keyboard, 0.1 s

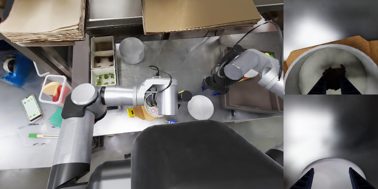R 367 728 243, -1 100 1, 93 1 -36, 55. L 81 715 188, -3 97 24, 99 0 12, 22. Camera 819, 0 95 30, 100 0 0

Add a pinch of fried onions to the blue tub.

L> x1
